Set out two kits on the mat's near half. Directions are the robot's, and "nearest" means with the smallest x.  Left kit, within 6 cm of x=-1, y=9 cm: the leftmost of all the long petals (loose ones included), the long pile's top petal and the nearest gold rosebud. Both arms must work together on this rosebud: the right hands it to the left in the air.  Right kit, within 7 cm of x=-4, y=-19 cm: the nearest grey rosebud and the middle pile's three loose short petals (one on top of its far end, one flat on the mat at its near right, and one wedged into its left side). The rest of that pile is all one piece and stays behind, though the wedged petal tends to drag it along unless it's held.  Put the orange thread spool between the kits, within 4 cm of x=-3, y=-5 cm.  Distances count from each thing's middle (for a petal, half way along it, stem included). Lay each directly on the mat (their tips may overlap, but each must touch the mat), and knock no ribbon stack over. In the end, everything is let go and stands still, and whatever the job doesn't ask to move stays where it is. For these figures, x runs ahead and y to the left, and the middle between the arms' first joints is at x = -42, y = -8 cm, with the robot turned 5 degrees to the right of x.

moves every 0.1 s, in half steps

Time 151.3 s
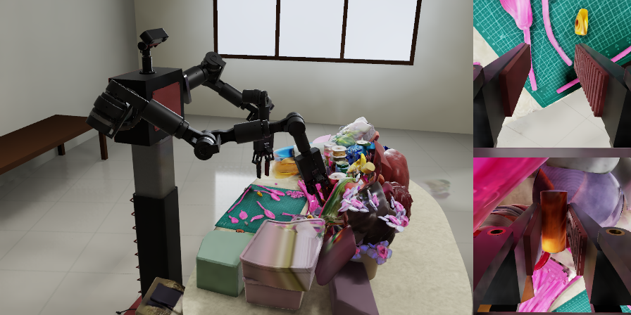C520 R585695649537593505413537468021e473624631 L530701736500600500420500441038e535639810

R481488494
R477486496
R477486496
R486492497
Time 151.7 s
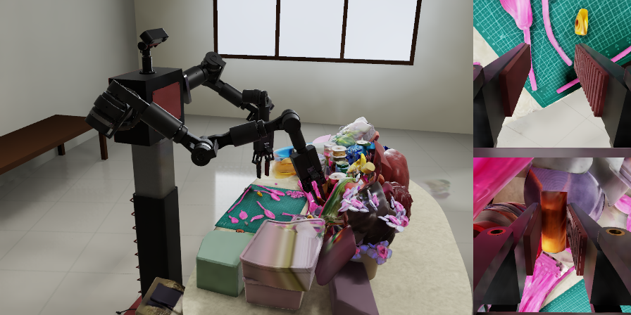C520 R581692648537593505413537468021e471630630 L530701736500600500420500441038e535639810

R489494500
R488494502
R488494502
R487494500
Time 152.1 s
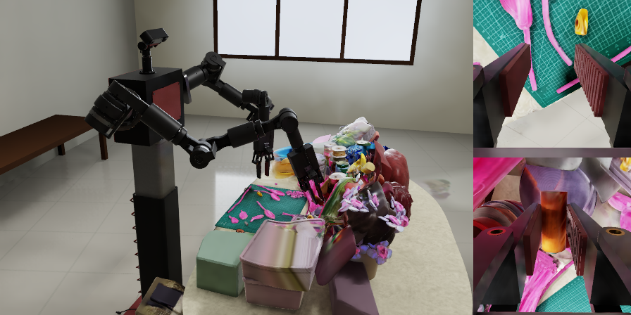C520 R578690648537593505413537468021e470632630 L530701736500600500420500441038e535639810

R489496500
R492496501
R492496501
R492496501
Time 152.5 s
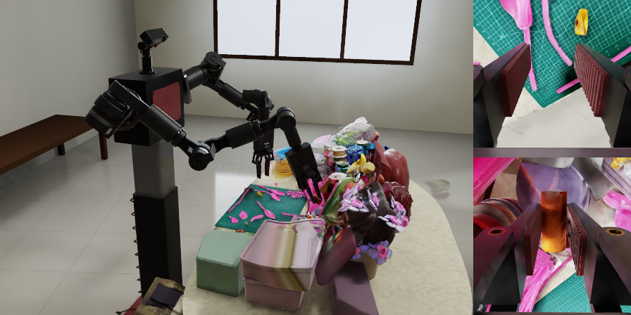C520 R576690648537593505413537469021e469634629 L530701736500600500420500441038e535639810

R494498502
R494498502e498504490
R494498502e498504488
R496498499
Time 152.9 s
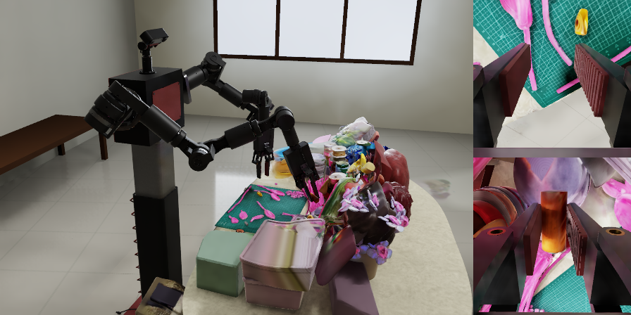C520 R574689651537593507413537468021e468635629 L530701736500600500420500441038e535639810

R496498499
R496498501
R496498501
R494498502
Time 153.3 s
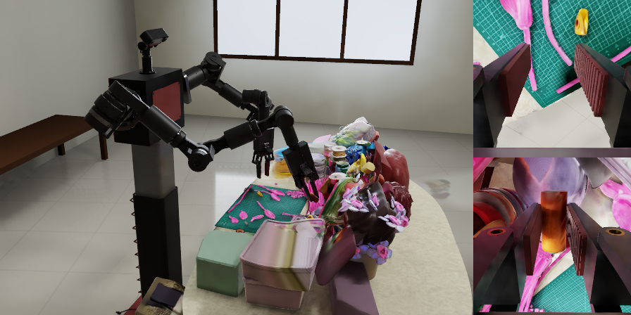C520 R574689650537593506413537468021e468635628 L530701736500600500420500441038e535639810

R496498501
R496498501
R496498501
R496498501
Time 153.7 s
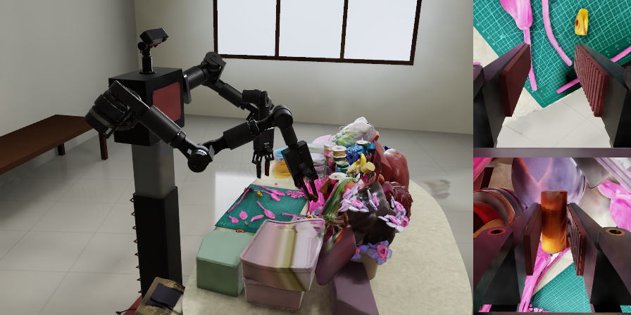C520 R573688650537593506413537468021e467636628 L530701736500600500420500441038e535639810

R496498501
R496498499
hold
hold
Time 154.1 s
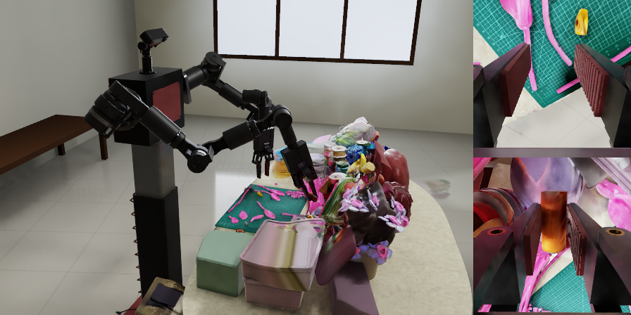C520 R572688650537593506413537468021e467636628 L530701736500600500420500441038e535639810

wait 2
R489512510e492512503
R457538539494498502500e474536510
R414568574488496502500e449562518
R373584614490492502500e426582525
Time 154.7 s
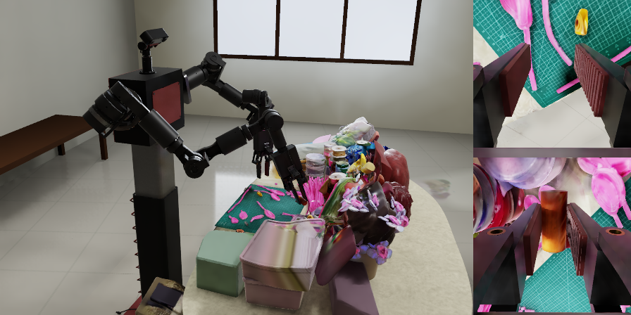C520 R560697660537593502413535467021e460645630 L530701736500600500420500441038e535639810

R341584643494488502500e408586527
R324568655500486500500e402580529
R326544648508486499500e405566526
R351522622511488500500e420548520
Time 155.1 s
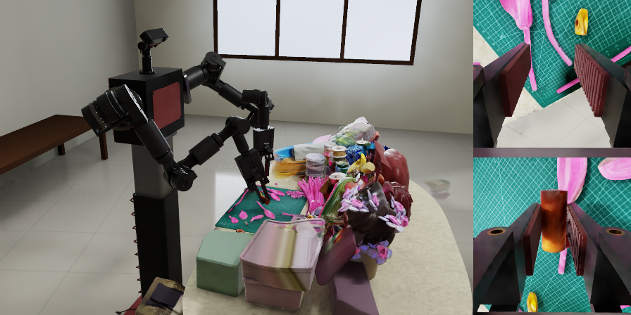C520 R526710690536593506415536460021e442660635 L530701736500600500420500441038e535639810

R402508576506494500500e450526514
R460502531e481510505
R492500507
hold
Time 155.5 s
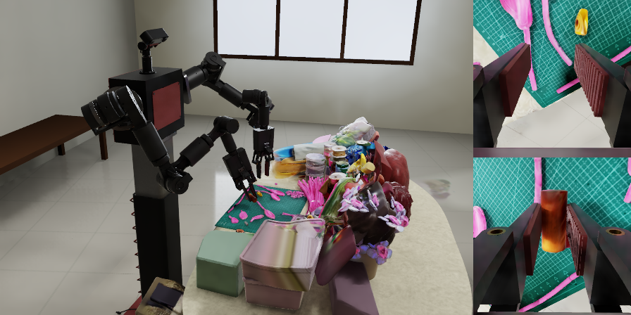C520 R517711697536593508416536460021e436663637 L530701736500600500420500441038e535639810

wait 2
R499512498
R499522496
R499524498e515498465
R499524498e523494458
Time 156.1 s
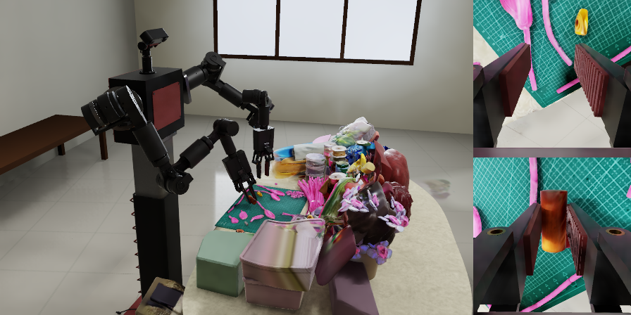C520 R516714698536593509416537461021e437663634 L530701736500600500420500441038e535639810

R502518493
R501514496
R500508500500500500517
R500504500500500500517e510496486
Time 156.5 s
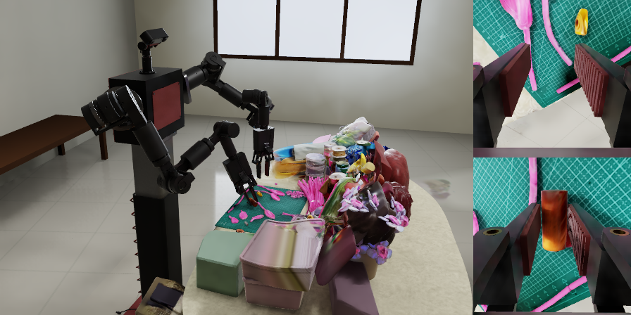C520 R517716697536593509416537460028e438663631 L530701736500600500420500441038e535639810

R500502500500500500513e510496486
hold
hold
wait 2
R499488498
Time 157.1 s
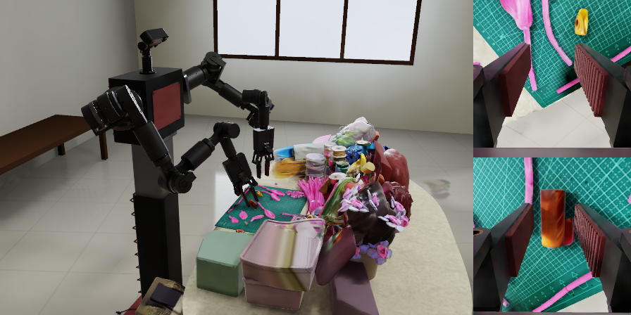C520 R517716697536593509416537460036e439662630 L530701736500600500420500441038e535639810

R499476498
R500478500
R499478496e525486480
R498474494e529482475
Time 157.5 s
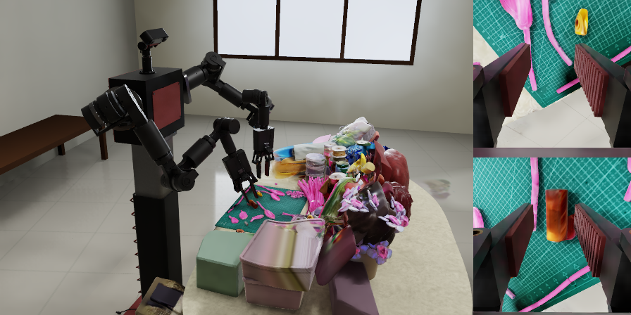C520 R516712697536593509416537461036e442661629 L530701736500600500420500441038e535639810

R503470490
R501474491
R498476490500500500509
R498474488500500500509e518488481
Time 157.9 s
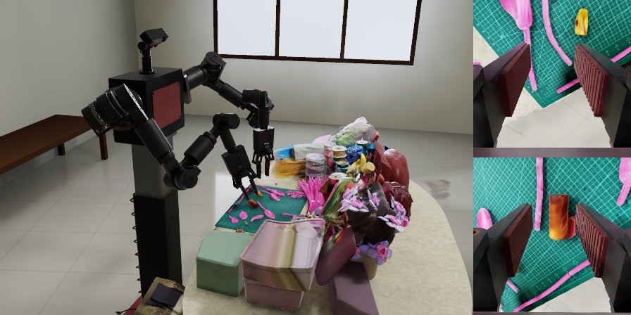C520 R516706695536593509416537460040e445659627 L530701736500600500420500441038e535639810

R498474488500500500507e522484477
R499474485
R497474486
R498476488
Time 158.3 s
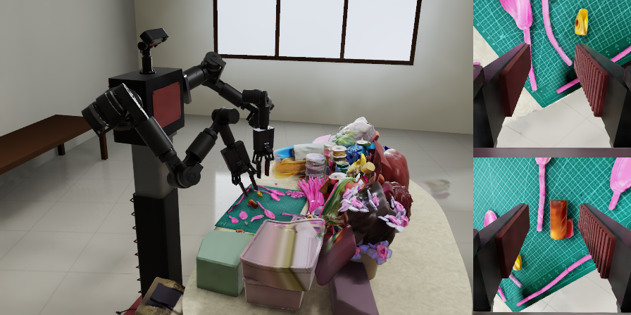C520 R515702692536593509416536460043e448657624 L530701736500600500420500441038e535639810

R500476489
R498474488e517486483
R498480490e517486481
R502490495
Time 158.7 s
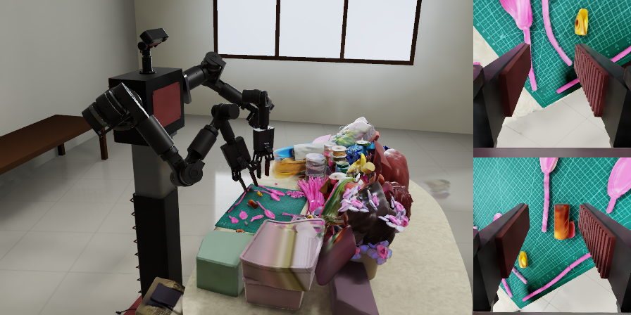C520 R515696690536593509416537460043e451654622 L530701736500600500420500441038e535639810

hold
hold
hold
hold
